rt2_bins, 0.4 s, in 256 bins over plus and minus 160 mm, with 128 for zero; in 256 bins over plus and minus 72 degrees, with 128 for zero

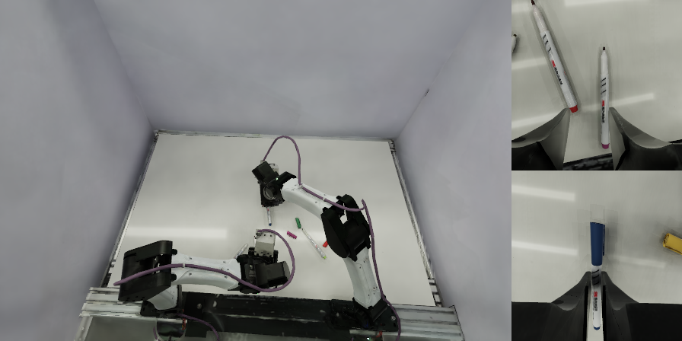R 374 10 36, 40 12 -91, 16 -99 -6, 9. L 126 13 47, 60 -17 -78, -13 -99 11, 38. Camera -118 25 978, 57 4 -82, 5 -100 -1

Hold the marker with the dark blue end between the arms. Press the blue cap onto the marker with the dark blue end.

0 128 127 128 128 128 128 255 128 128 128 128 128 128 144
